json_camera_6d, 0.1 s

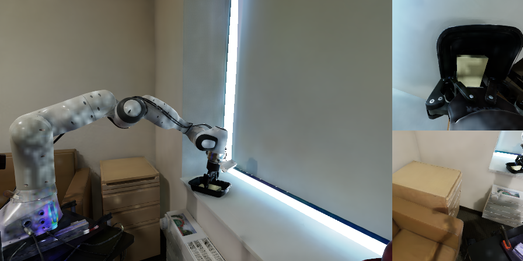R 73 320 1138, -16 96 22, -56 9 -83, 76. Camera 519, 2 -99 -13
{"arm": {"position": [0.073, 0.320, 1.138], "rotation": [0.816, 0.255, -0.520, -0.556, 0.094, -0.826], "gripper": 0.076}}

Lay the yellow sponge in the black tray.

{"arm": {"position": [0.073, 0.317, 1.138], "rotation": [0.815, 0.253, -0.521, -0.556, 0.094, -0.826], "gripper": 0.084}}
